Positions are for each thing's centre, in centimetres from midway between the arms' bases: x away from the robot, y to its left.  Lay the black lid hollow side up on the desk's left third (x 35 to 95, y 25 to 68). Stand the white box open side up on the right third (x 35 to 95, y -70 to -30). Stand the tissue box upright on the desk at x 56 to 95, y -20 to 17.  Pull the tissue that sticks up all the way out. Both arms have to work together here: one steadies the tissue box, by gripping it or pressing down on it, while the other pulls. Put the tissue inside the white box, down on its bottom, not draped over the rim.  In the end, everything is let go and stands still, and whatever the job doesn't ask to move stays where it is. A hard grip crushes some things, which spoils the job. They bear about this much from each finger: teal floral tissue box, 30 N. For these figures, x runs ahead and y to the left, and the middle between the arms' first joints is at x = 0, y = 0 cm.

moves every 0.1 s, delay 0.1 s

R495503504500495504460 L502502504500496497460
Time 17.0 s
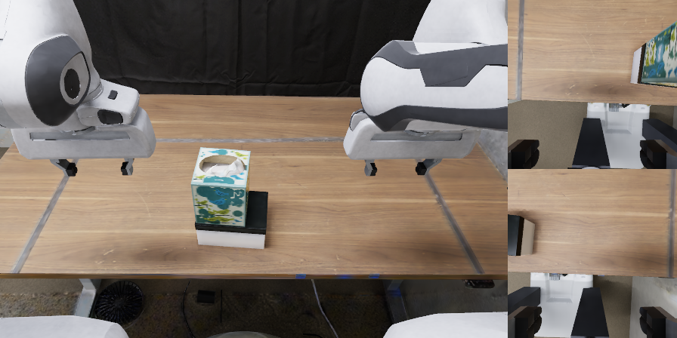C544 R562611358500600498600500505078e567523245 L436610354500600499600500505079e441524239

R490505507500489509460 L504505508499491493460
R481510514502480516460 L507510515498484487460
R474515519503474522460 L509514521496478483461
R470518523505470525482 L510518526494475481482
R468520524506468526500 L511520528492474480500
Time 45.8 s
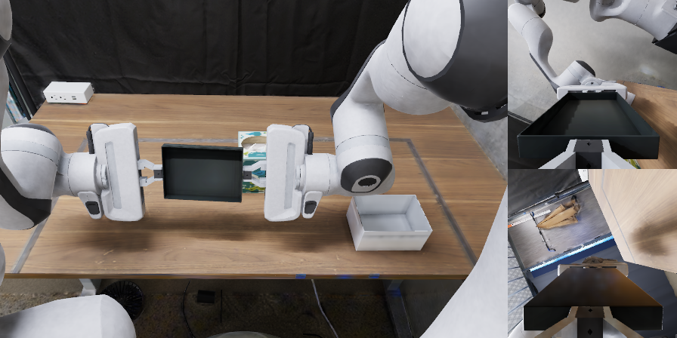C544 R492629375400500498500589454000e554527315 L453630375600502509502589455000e423528312

R409524503453500497500 L443522497451504497500
R408533505453501496500 L442529498451503498500
R412542506453502494500 L446538499451501500500
R416548507454503492500 L449543500452500502500
R424555508458504490500 L458551500456501505500
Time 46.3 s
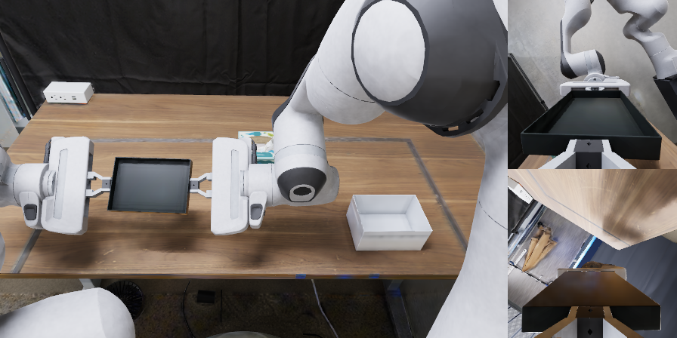C544 R466638373400507501503547412000e543531318 L426639373599507510505548412000e413536318

R430560509462504488500 L464556500461501506500
R439562510470503488500 L473560501468502508500
R445563510476502488500 L479563502473502509500
R454559511484502489500 L487560502481503510500
R461554511489502489500 L494556502487503511500
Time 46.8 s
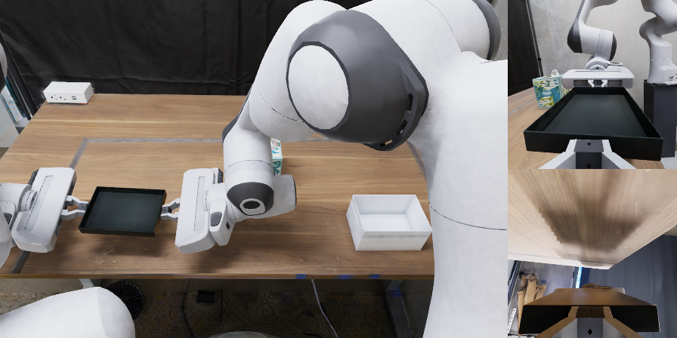C544 R450660372404527498504508400000e531542325 L409659373598520508506509401000e406548328

R468546511494502489500 L501549501492503511500
R473539510496501489500 L506542501494503512500
R476530509498501490500 L508533500495503511500
R477524509498500490500 L509526500496503510500
R478516508499500493500 L510518500497502508500
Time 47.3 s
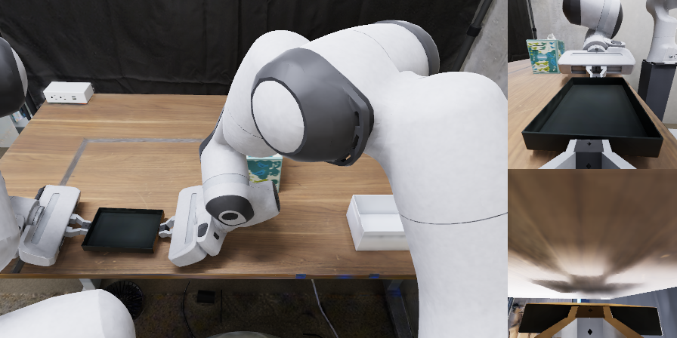C544 R447677372410544498503501400000e524551329 L406676373594535505505502400000e406555334

R478510508499500496500 L510513500498502506500
R484504507 L506507499498501503500
R489501507 L502504498
R498499507 L493503498e502505504
R507498507 L484502498e498507504
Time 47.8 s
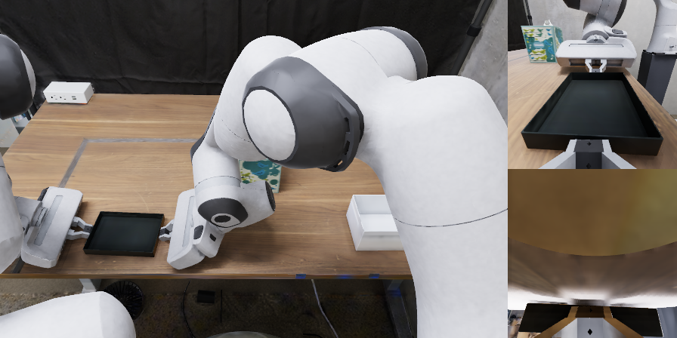C544 R446680372413550499502501400000e522552329 L405680373591540504504501400000e407556335

R507498507 L485501499
R506498507 L490501499
R502496505498499502500 L496502498
R499495505498499503500 L499502498
R499495505498499503500 L500501498
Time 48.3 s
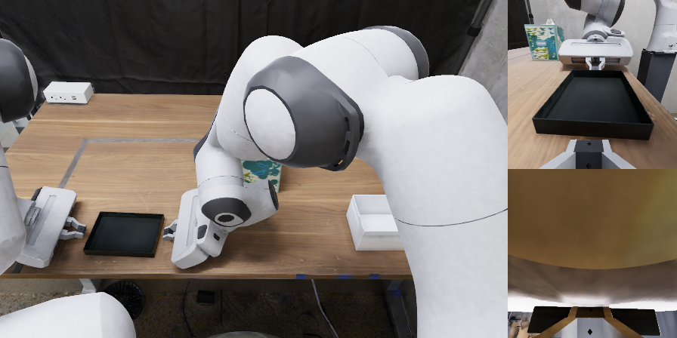C544 R448681373414551499502502400000e522552329 L401680374591541504504501400000e407557336

R499495505498500503500 L500501498
R499496505498500503500 L500500498
R498497504 L500500498
R497498502
R497499501
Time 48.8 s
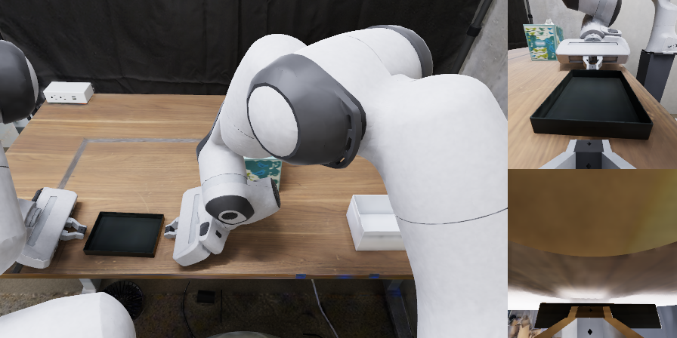C544 R449680374413549498503500400000e523552330 L402680373591541503503500400000e407558336

R496500500
R497500500
R498501500
hold
hold
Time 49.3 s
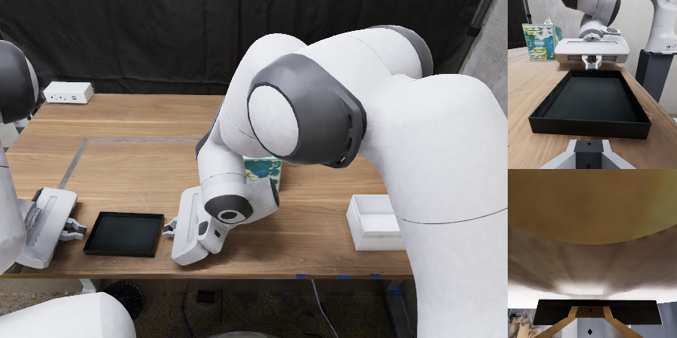C544 R448679374412548497503500400000e523552330 L402680373591541503503500400000e407558336

R500502501
R500502501
hold
hold
hold
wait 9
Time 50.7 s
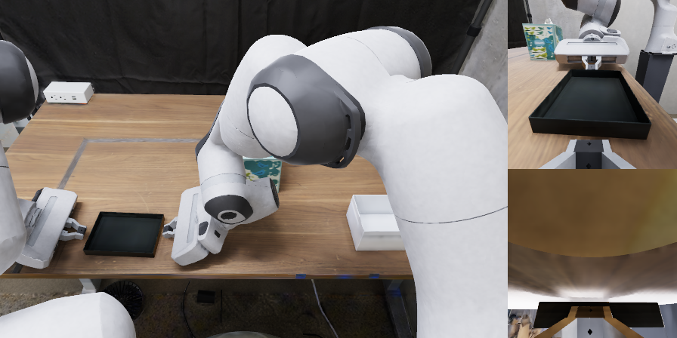C544 R448680374412548497503500400000e523552330 L402680373591541503503499400000e407558336

R504489503501500499537 L503486504500500501540
R508479505501500499537 L506471509500500501540
R515461510503497494528 L512453516516507502540
R522445512505494488507 L518439520531514503540
R529434514507492484500 L526435521544520504532
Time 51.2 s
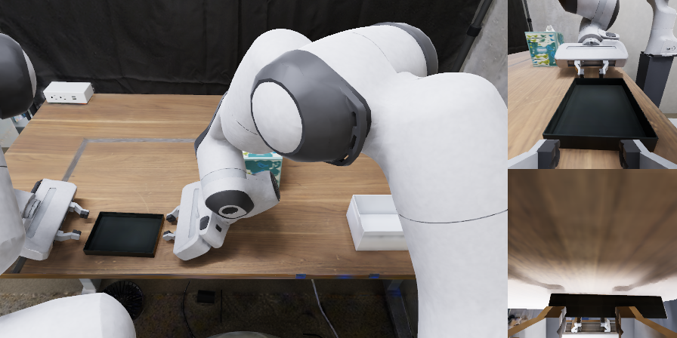C544 R449677377414551497505502400039e525550329 L402673377591540503500506400053e408554334

R535429514507491483500 L533435520550523504519
R541432513507491482500 L540442519553524504500
R545439512506490482500 L545450519553524504500
R549448513506490482500 L550460521554524504500
R551455514505490482500 L554468523554524504500
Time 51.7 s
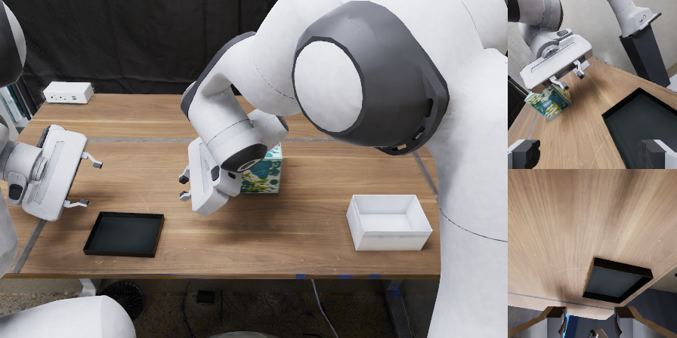C544 R461654389428569493520510402037e533536319 L413650387591542501473561426077e416540325

R554463516504489482500 L558476525554524504500
R554468517503489482500 L561483526554523504500
R555473518502488483500 L562489526554523504500
R554476521501487483500 L563494526554523503500
R554479524500486484500 L562497526554524503500
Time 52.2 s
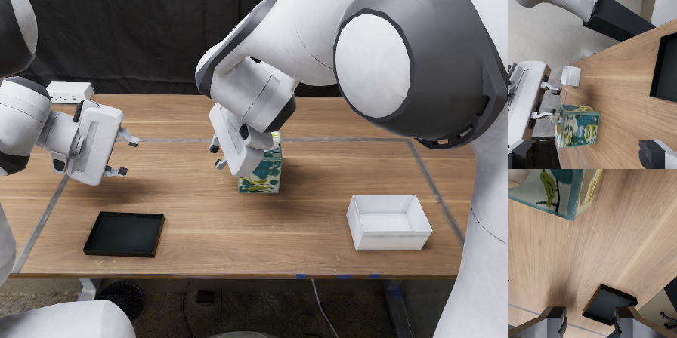C544 R480641401449585492536513408037e540530314 L434641399590545500456589491077e423534321

R554481526499486484500 L562499526554524503500
R555482527498486484500 L561499527554524503500
R555484529498487483500 L560499529554524503500
R554489531497489485500 L560498530554525503500
R553494533497491488500 L559499532553525503500
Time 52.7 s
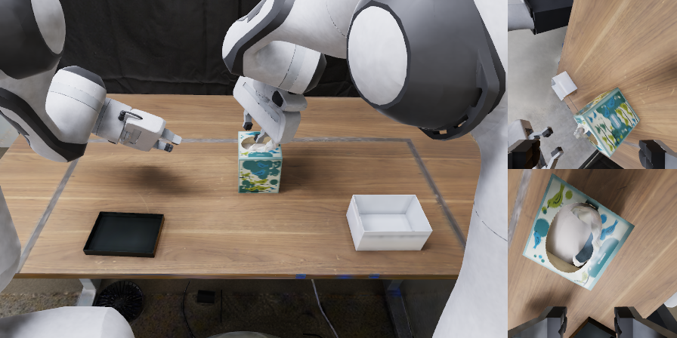C544 R502633413470595489554507416037e544530316 L458639409588547500463570562077e430534322

R539508524496494492500 L559501533553526503500
R527520515496495496500 L560503535553526502500
R513520504496496498500 L551505531545522502500
R505515498496496499500 L542507527537518501500
R501506496496497499500 L525508520524510501500
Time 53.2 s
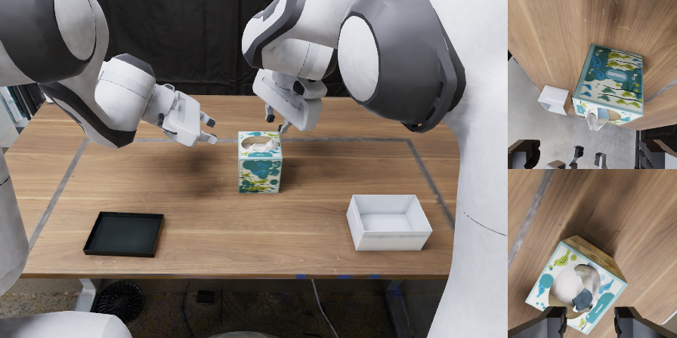C544 R514636422479597488558502419037e544534322 L480636419587550500490517598077e436535325

R500500496497497500500 L512508514514505500500
R501498495497497500500 L503507510508501500500
R501499493497498500500 L501506507505499500500
R502500494497498500500 L501506506504499500500
R502500495 L501506505504498500500
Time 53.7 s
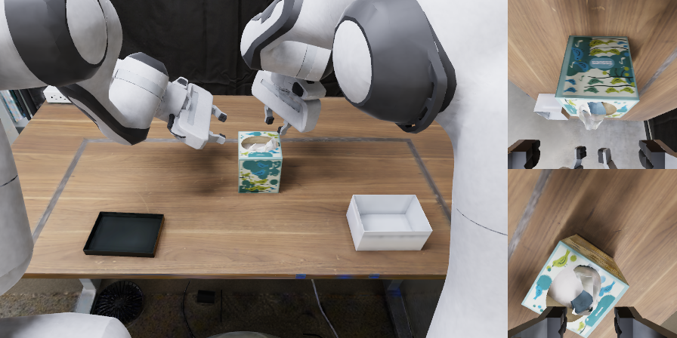C544 R514637422479597485560501420037e543535323 L484637422587550501498503600077e437537327

R501499497 L501505504503498500500
L502504503
L502502501
hold
hold
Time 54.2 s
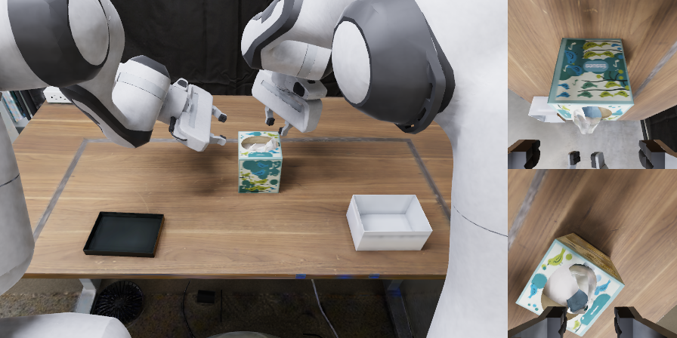C544 R514636421480597484561500420037e543535323 L484639423586550503496500600077e437538328

hold
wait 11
R499506499 L512506500
R497511499 L524513500
R495521497 L533521501
R492530496 L538529501
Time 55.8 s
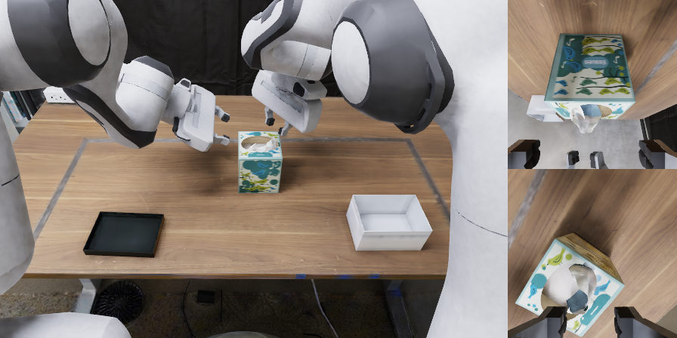C544 R514637421480597483561499421037e543535324 L488639423587550504495500600077e438539329

R491533497 L530531502
R491532498 L521529504
R493526500 L510523505
R495520500503500501500 L504518506
R496515501503500502500 L502515505
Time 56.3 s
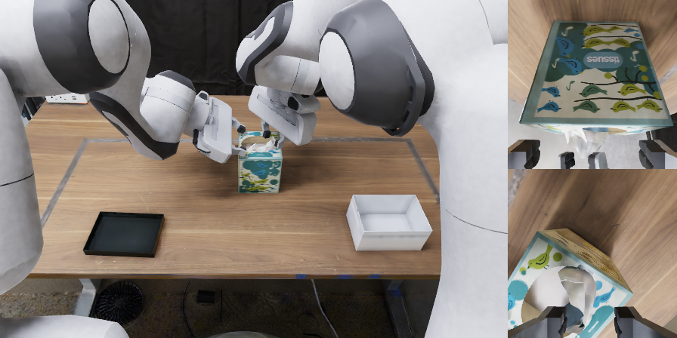C544 R512646420481596482561497421037e541538326 L496647422587550503496501600077e441542332

R496512501503500502500 L502514505
R496510501503500502500 L502514504
R497509501503501501500 L502515504
R497508501503501501500 L502513504
R497508501503501501500 L502512504
